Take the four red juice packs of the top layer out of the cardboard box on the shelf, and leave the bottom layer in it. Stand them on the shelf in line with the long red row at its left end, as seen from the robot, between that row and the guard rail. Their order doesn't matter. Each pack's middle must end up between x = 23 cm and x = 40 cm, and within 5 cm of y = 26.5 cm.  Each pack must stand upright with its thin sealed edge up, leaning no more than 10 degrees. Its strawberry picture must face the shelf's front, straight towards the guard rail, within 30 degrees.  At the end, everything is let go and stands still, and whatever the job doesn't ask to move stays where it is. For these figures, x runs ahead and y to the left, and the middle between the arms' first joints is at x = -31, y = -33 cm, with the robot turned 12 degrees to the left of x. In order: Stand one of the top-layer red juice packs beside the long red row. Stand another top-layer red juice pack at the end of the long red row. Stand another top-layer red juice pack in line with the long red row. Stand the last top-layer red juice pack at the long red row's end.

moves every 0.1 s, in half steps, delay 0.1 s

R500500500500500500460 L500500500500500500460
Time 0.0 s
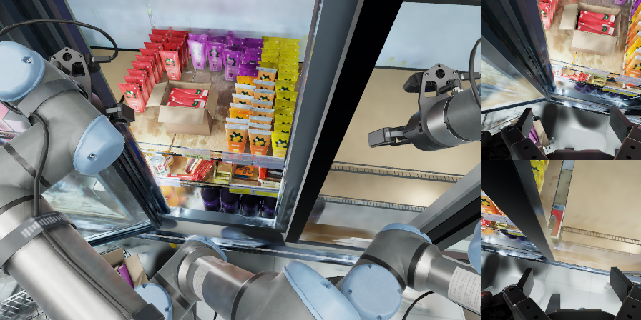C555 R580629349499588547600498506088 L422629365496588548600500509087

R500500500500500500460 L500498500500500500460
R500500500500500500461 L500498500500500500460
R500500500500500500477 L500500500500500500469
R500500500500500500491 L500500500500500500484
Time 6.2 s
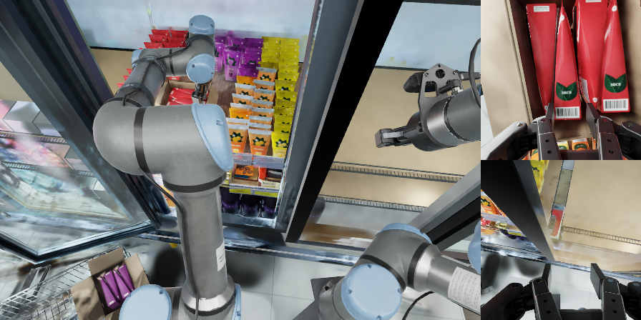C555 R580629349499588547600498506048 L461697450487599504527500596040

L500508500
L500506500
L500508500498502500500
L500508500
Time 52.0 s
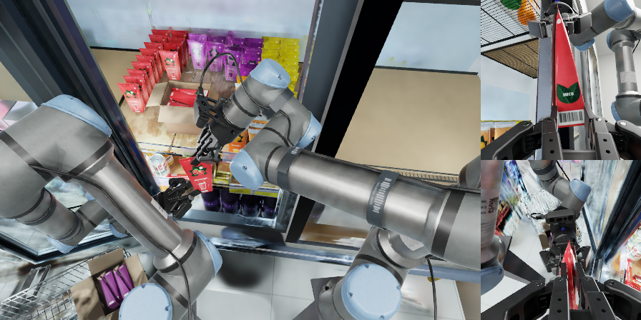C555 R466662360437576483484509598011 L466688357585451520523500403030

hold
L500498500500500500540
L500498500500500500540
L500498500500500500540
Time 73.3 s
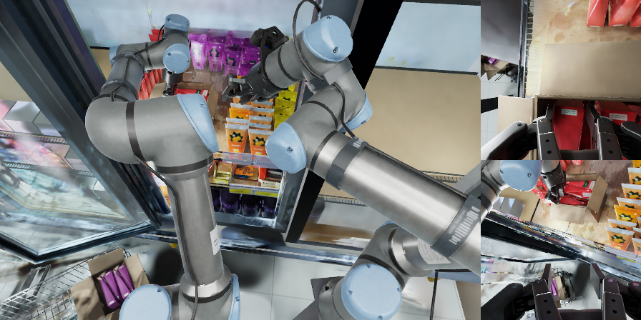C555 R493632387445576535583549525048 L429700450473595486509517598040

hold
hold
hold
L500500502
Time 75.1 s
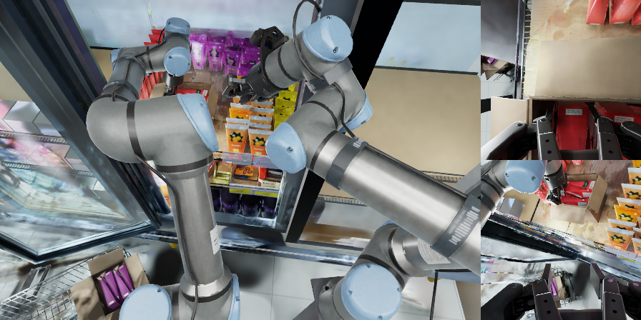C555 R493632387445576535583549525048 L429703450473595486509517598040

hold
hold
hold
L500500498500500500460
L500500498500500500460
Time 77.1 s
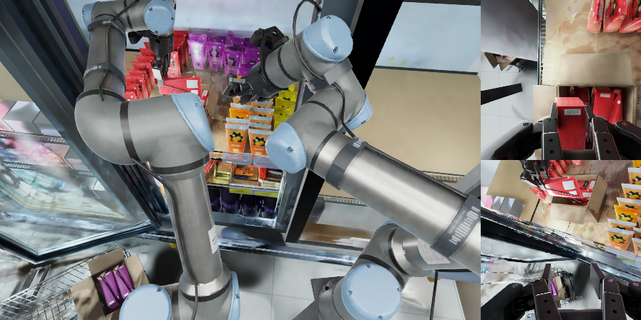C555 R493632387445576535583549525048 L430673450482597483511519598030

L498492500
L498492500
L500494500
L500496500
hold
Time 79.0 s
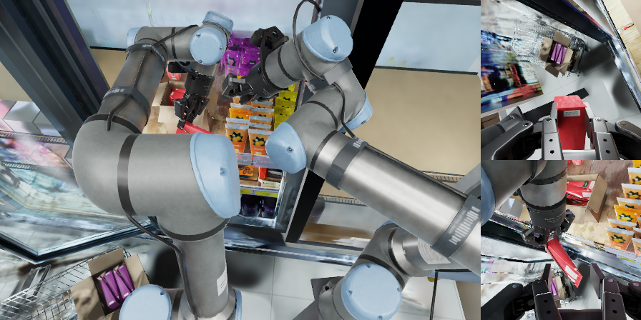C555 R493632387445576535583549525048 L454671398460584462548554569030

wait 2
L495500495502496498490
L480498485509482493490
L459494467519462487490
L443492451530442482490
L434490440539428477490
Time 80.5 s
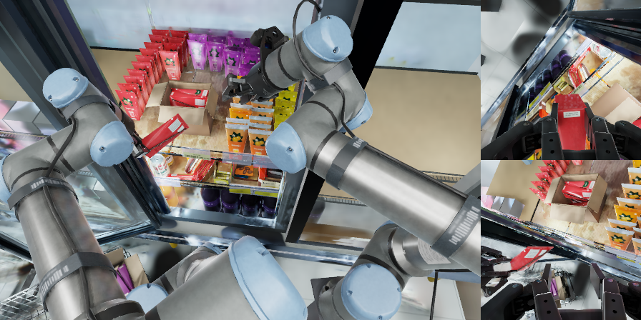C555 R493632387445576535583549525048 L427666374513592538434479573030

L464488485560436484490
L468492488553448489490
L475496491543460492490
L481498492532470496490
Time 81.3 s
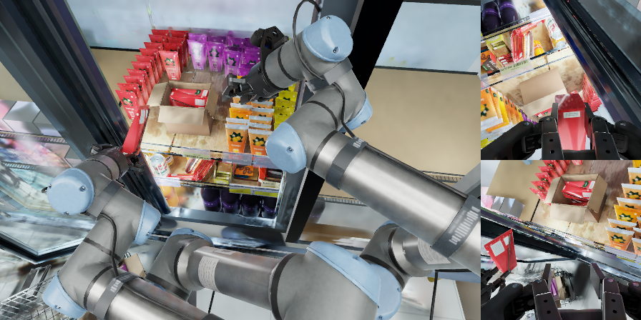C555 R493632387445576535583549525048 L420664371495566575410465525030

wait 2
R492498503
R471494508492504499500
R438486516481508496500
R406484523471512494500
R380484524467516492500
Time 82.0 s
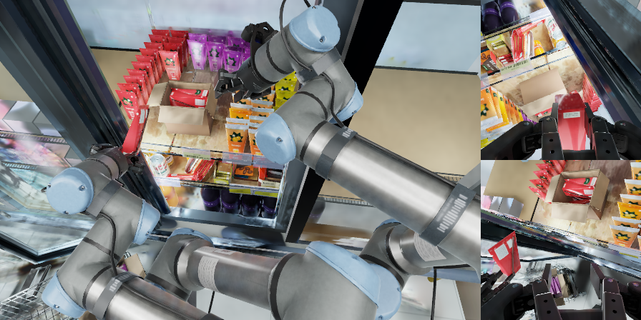C555 R484630390448580530585549517048 L420664371496566575410465525030

R363492520464520489500
R353498514462522487500
R352508508464522485500
R357514501466524484500
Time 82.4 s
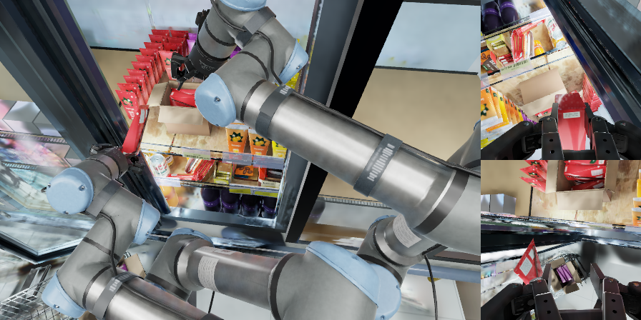C555 R459629393457589517590544494048 L420664371496566575410465525030

R368520493471522482500
R390524490476520483500
R416522487482514486500
R448516491489510491500
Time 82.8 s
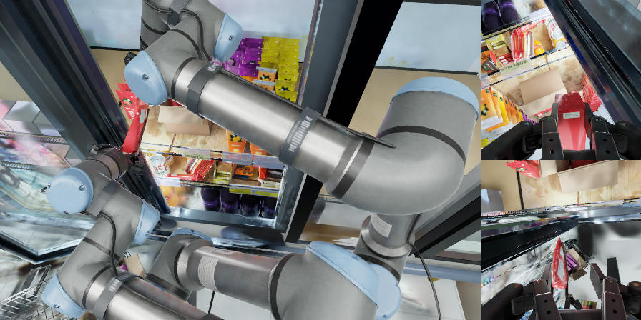C555 R438633392468595507592532476048 L420664371496566575410465525030

R475508493496504497500
R492502497
hold
hold
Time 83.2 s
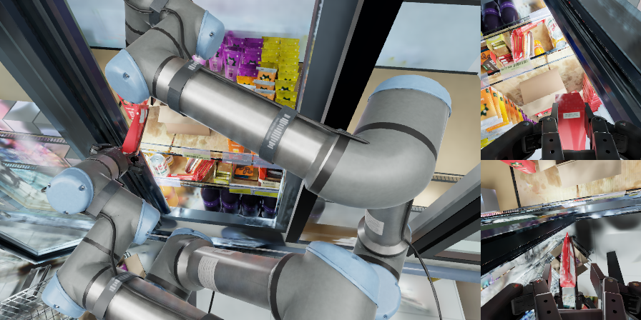C555 R435634391470595505592530474048 L420664371496566575410465525030

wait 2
R490526501
R474572501500500498500
R470596502
R480566499
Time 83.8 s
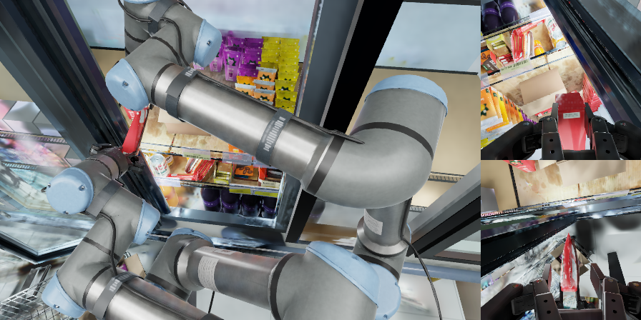C555 R433641391470595505592530474048 L420664371496566575410465525030

R494524501
hold
hold
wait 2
R500500500500500498460
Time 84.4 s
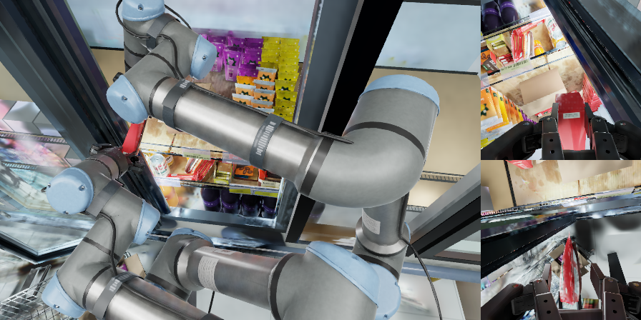C555 R431646391471595505592530474048 L420664371496566575410465525029

R500500500500500498460
R500498500500500500460
R500500500500500500468
R500500500500500500483
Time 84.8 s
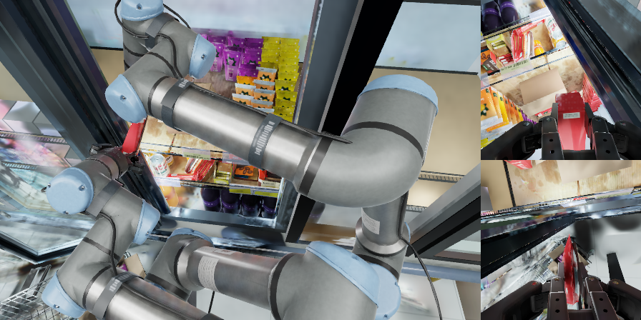C555 R431646391471596505592529474011 L420664371496566575410465525030

R500498500500500500490
R500498500500500500490
R500498500500500500490
L500500500500500500540
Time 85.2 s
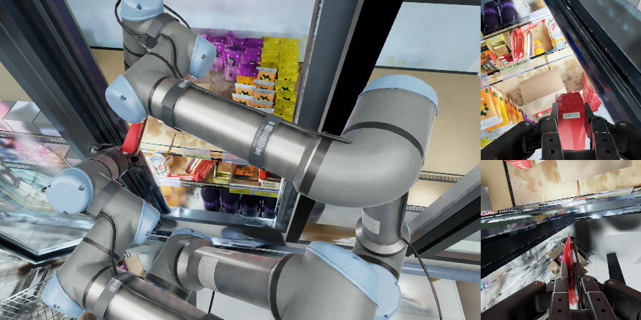C555 R431646391471596505592529474011 L420664371496566575410465525030

L500500500500500500540
L500500500500500500540
L500500500500500500540
L500500500500500500537
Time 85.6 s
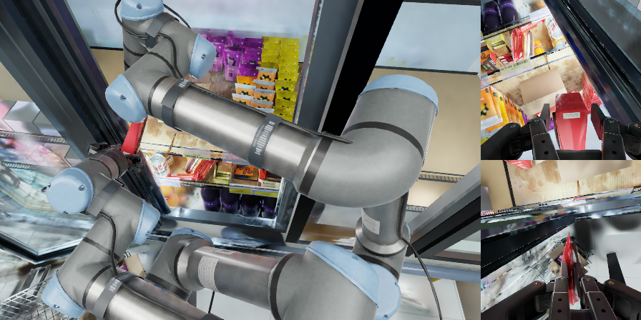C555 R431646391471596505592529474011 L420664371496566575410465525062

L500500500500500500525
L500500500500500500513
hold
hold
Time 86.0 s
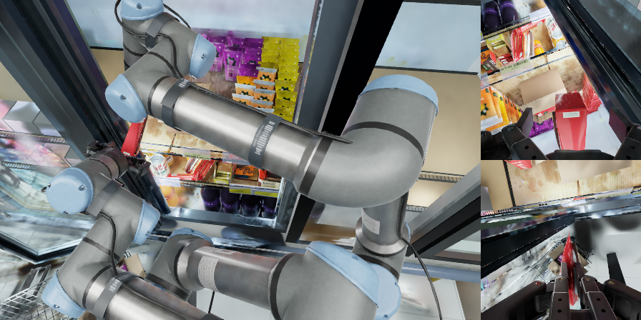C555 R431646391471596505592529474011 L420664371496566575410465525087

hold
R497504510504498501490
R493510535514494502490
R488520574529488504490
R487528613541484505490
R488530641553480503490
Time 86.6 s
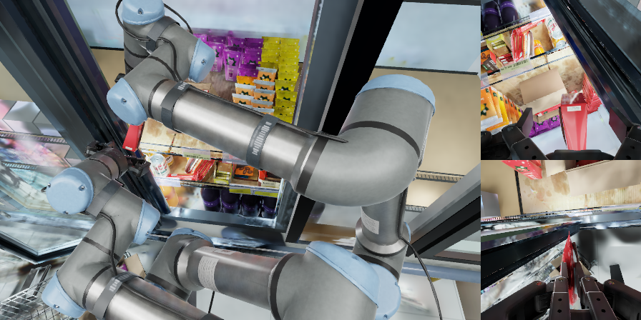C555 R429648402468593517593535485011 L420664371496566575410465525087

R495526656561480500490
R507520662566482495490
R521512659566486493490
R534508647563490490490
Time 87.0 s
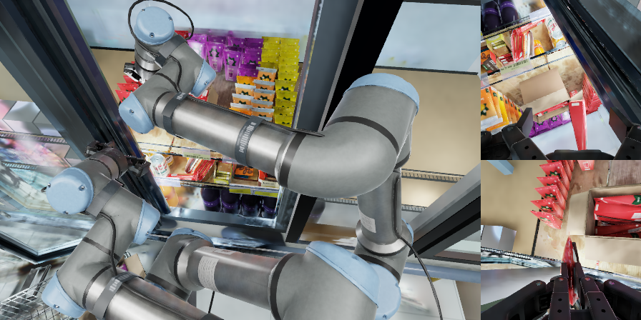C555 R429651430465580548593535510011 L420664371496566575410465525087

R541504626557494486490
R546500603547498486490
R540500575535502489490
R530500546521502493490
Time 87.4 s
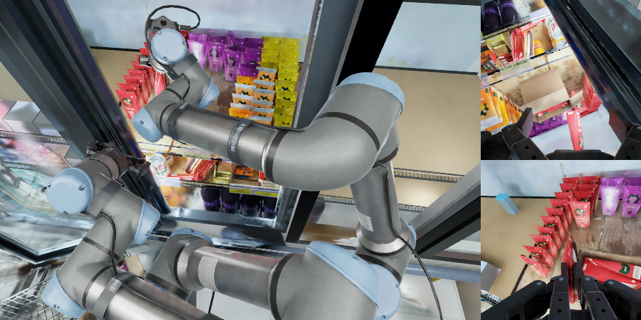C555 R436651450469564570595523521011 L420664371496566575410465525087

R515504520510502497490
R507504505
R502504502
hold
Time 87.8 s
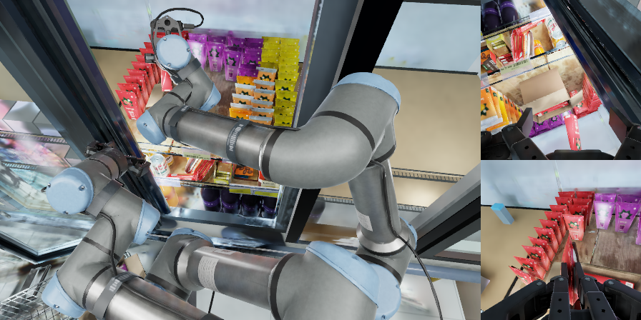C555 R438651452470561573596520521011 L420664371496566575410465525087

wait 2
R492502503500496498490
R470504504499488494490
R435506509496474488490
R404506509494460483490
R380508508493448479490
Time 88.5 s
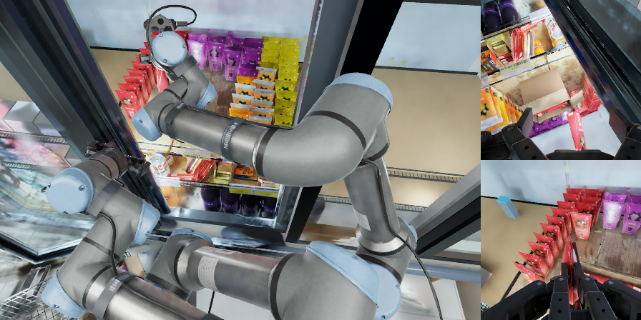C555 R428652454465565568593515534011 L420664371496566575410465525087

R369508503495438478490
R365508498497432480490
R367508489498428482490
R376506480500426486490
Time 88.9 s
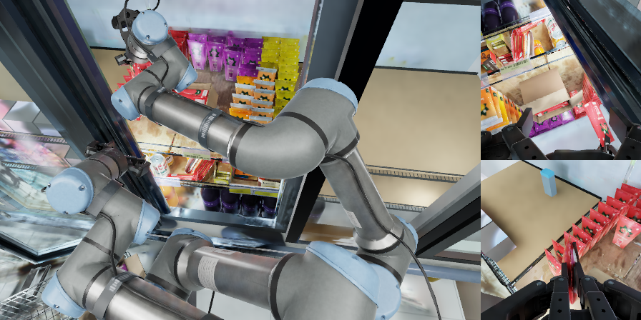C555 R407653454452571551577506564011 L420664371496566575410465525087

R391504472501428490490
R409502468503432494490
R425502466504440497490
R443500467504448499490
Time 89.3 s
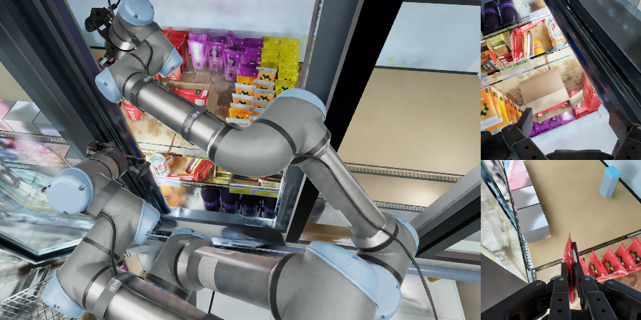C555 R387653448438574525538501592010 L420664371496566575410465525087

R460500471502462502490
R477498481502476502490
R489500491500490502490
hold
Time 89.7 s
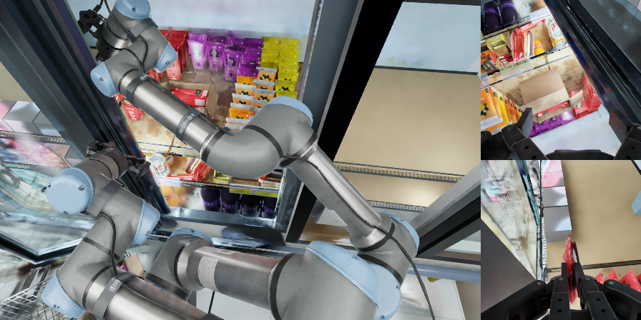C555 R381653444433573514521500598010 L420664371496566575410465525087

hold
hold
hold
R498554518
R499674553
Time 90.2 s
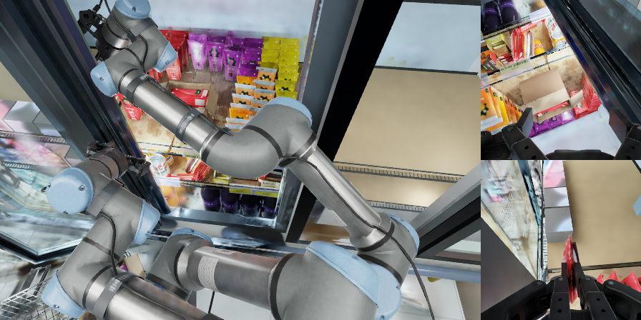C555 R381654444433573514521500598010 L420664371496566575410465525087

R508784578502500500490
R509718555
R514650532
R506554511
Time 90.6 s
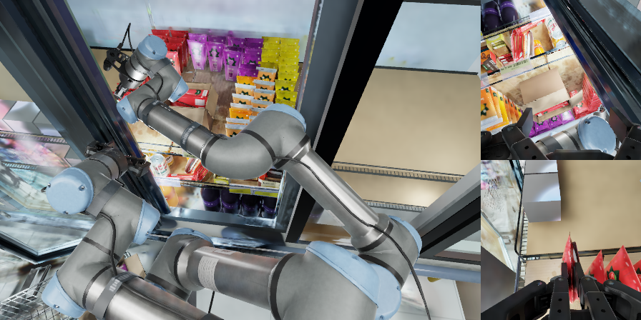C555 R382691455433573515521499598010 L420664371496566575410465525087

R505544507
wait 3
R500502500
R500504500
R498504502
R498506502
R500506502
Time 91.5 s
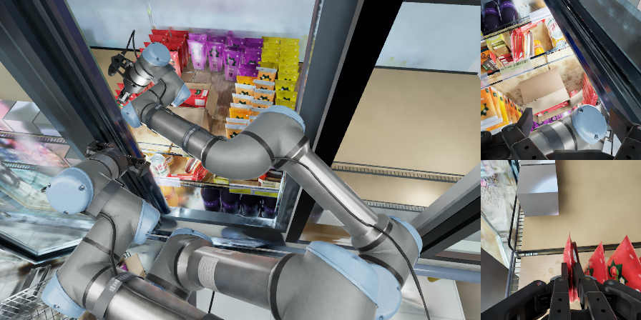C555 R383697456433573515521499598010 L420664371496566575410465525087

R500506502500498498490
R501508504
R501506504
R502506502
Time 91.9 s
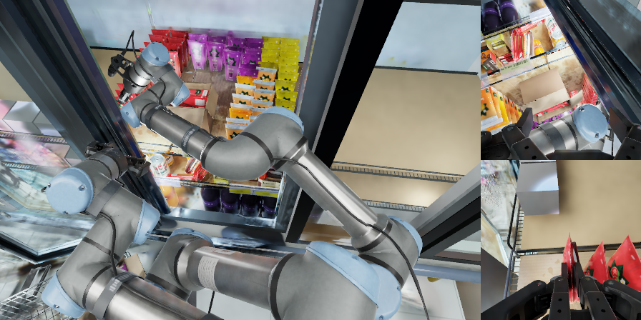C555 R383698456434574514520499598010 L420664371496566575410465525087

R502506502
R502508502
R502506502
R502508500
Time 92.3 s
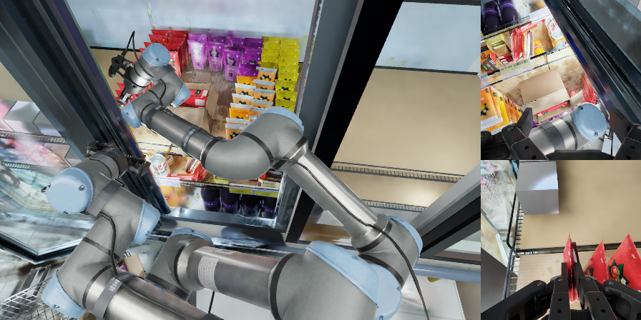C555 R383699456434573514520499598010 L420664371496566575410465525087

R502510500
R500508502
R500506502
R500506502
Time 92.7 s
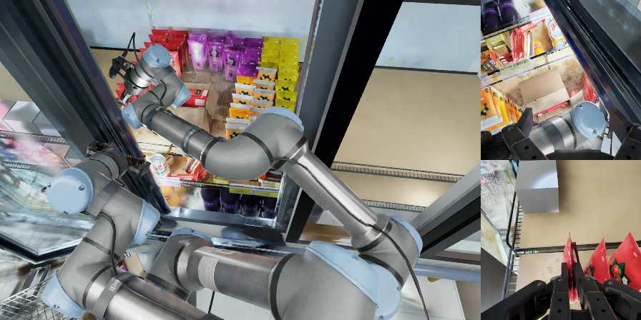C555 R383700456434573514520499598010 L420664371496566575410465525087

R502508500
R502510500
R502512500
R500500500
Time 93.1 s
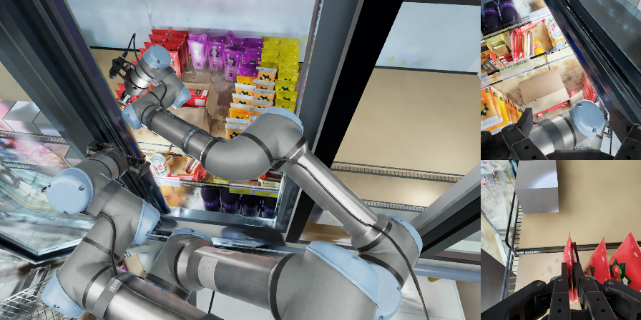C555 R383700456433573514520499598010 L420664371496566575410465525087

hold
R500498500
hold
R500500500500500500516
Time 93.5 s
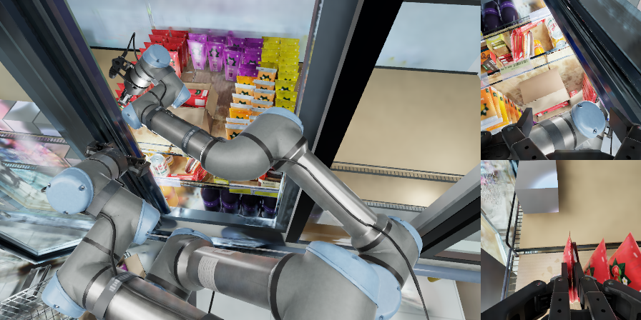C555 R383700456434573514520499598010 L420664371496566575410465525087

R500500500500500502516
R500500500500500500516
R502500500500500500507
R510460501
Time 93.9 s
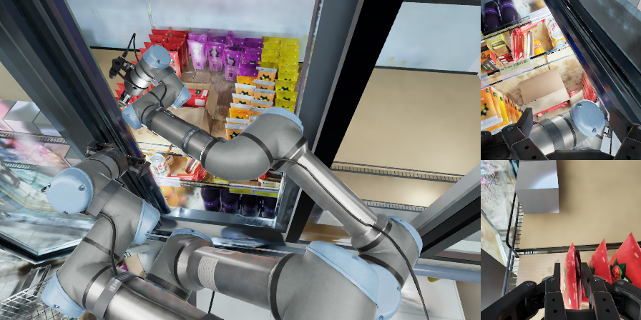C555 R383700456434573514520500598026 L420664371496566575410465525087

R516422498
R517400474500502500523
R513410446500502500523
R508422426500502500521
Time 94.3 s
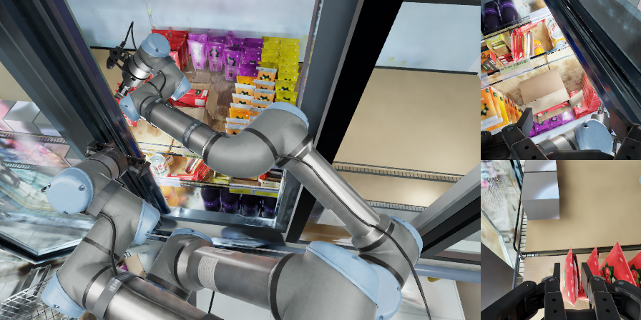C555 R385687452434574514521500598038 L420664371496566575410465525087

R506418425500502502510
R504446453
R501476480
hold
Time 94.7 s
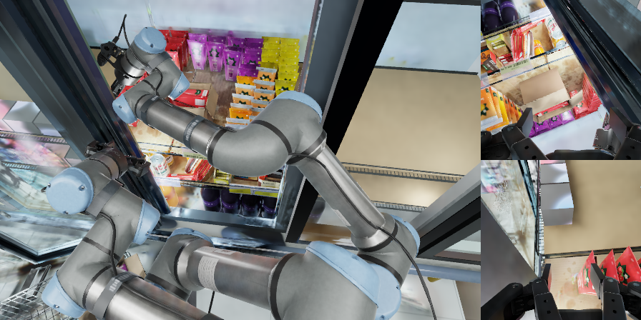C555 R386677443433573515521500598048 L420664371496566575410465525087

hold
hold
R510494499500504498500
R535480493499516492500
R575458486498532484500
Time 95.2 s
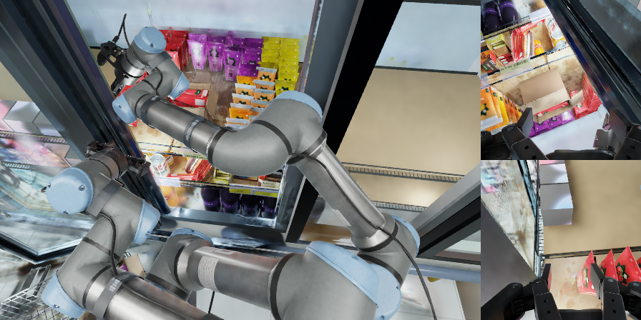C555 R388676443435574517524500597048 L420664371496566575410465525087

R612436475499546478500
R645426469501556476500
R664426462505558477500
R666432460508554481500
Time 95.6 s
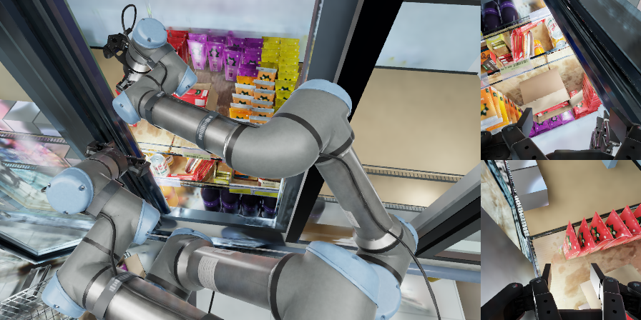C555 R408666439452581532549495587048 L420664371496566575410465525087

R645446465508542485500
R598466475507528491500
R547482488503512496500
R511494494
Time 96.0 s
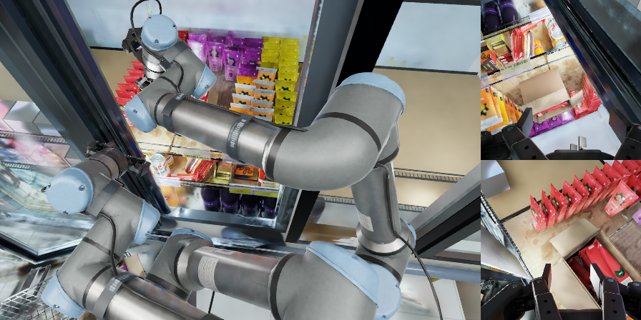C555 R431658434469583546568486572048 L420664371496566575410465525087

hold
hold
hold
R509490495499502504500
R536468479495510511500
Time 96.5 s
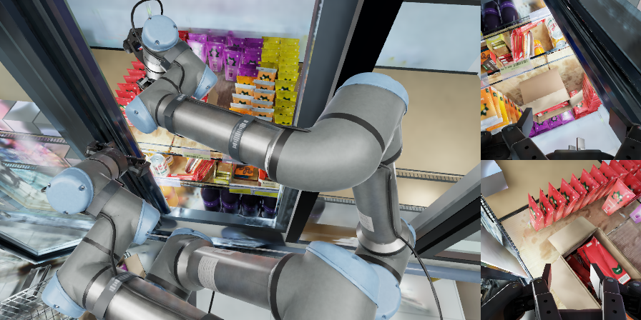C555 R432657433469583546569486571048 L420664371496566575410465525087

R577442457488518520500
R618420432482526529500
R647410410474532536500
R663412392471536540500
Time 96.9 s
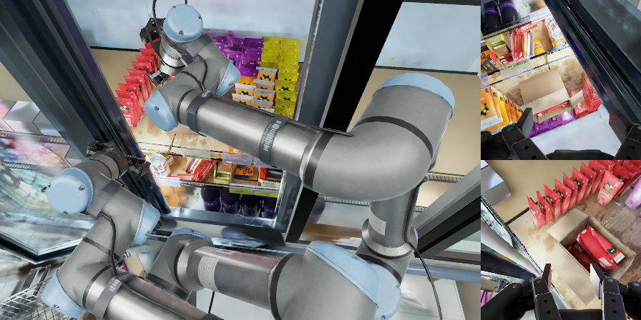C555 R450645422462582543579505561048 L420664371496566575410465525087

R669424377469538542500
R666444369471536542500
R654460371473534538500
R630478386474528532500
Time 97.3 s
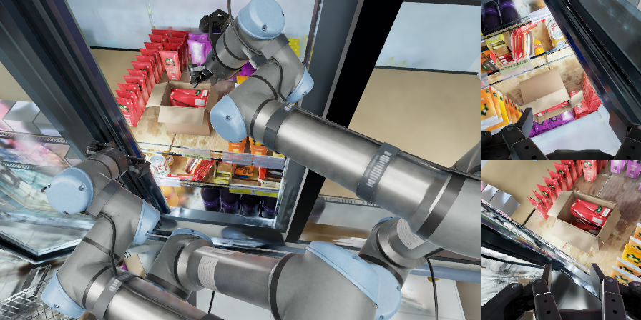C555 R479633400450578538585536539048 L420664371496566575410465525087

R599492408479522525500
R561500441486514516500
R529502474495506507500
R507502495
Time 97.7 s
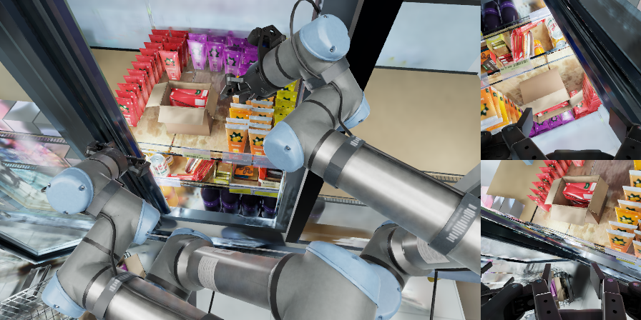C555 R492632387445575536583549526048 L420664371496566575410465525087

R502504500
hold
hold
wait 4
L500500500500500500460
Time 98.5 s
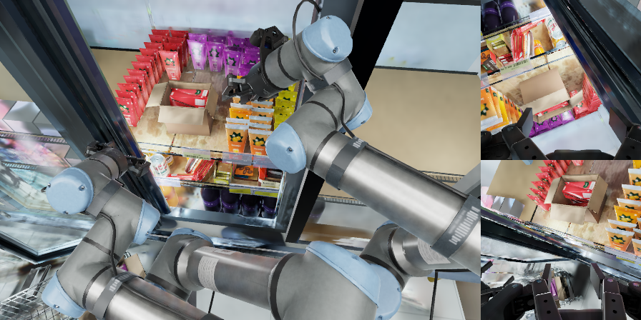C555 R493632387445576535583549526048 L420664371496566575410465525087

L500500500500500500460
L500498500500500500460
L500498500500500500470
L500500500500500500485
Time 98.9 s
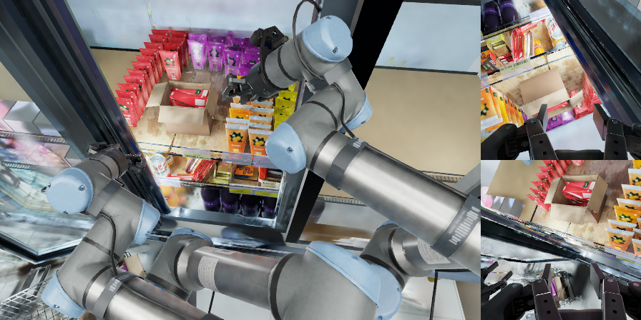C555 R493632387445576535583549526048 L420664371496566575410465525046

L500500500500500500495
hold
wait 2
L502500500498504502500
L504500503491512505500
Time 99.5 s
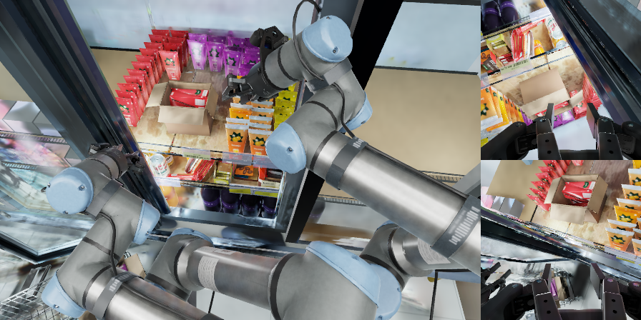C555 R493632387445576535584549526048 L420664371496566575410465525040

L507502507477524511500
L510504513464536517500
L513510519455550522500
L514516528447564527500
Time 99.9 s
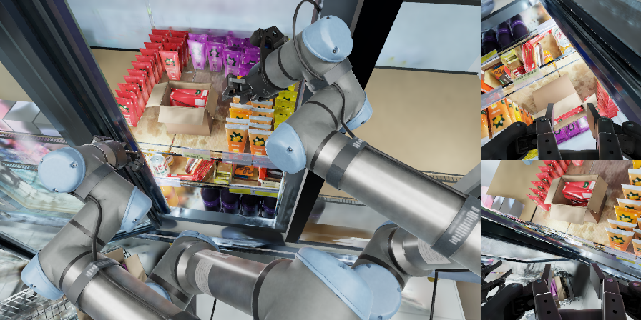C555 R493632387445576535584549526048 L422664373503579561421464549040

L517522540442576532500
L521528552441586538500
L527532563441594540500
L534538574441598540500
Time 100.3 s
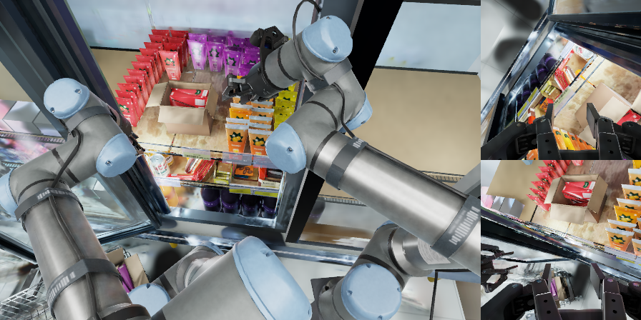C555 R493632387445576535584549526048 L425669381505596526465478591040

L544538585443598540500
L552540588447594539500
L558538585454586536500
L556534575462574531500
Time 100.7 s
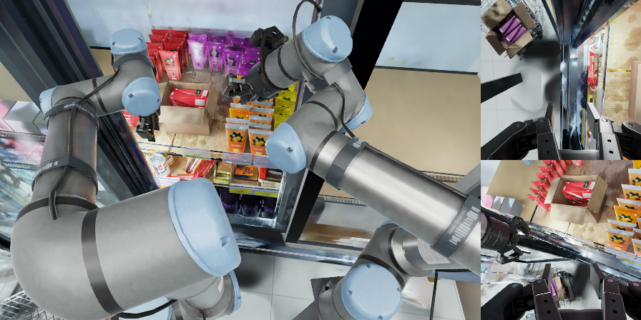C555 R493632387445576535584549526048 L433675395489599496519506598040

L550526560471558522500
L533516538482536515500
L517508518491516507500
L503502504
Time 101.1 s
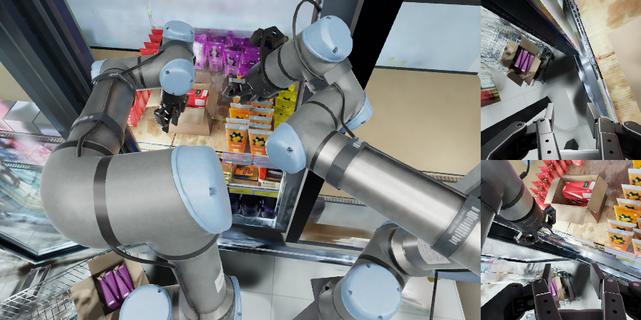C555 R493632387445576535584549526048 L441679405472595486548526584040

hold
hold
hold
L496502527504498501500
L485504597515494504500
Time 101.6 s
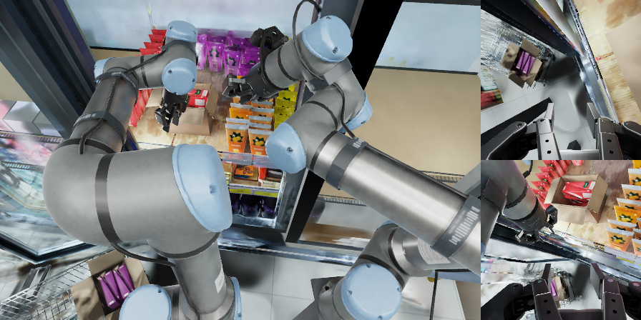C555 R493632387445576535584549526048 L441679405472595486548527584040

L472510687529488508500
L463522749540484509500
L464534761544484510500
L468538726537486507500
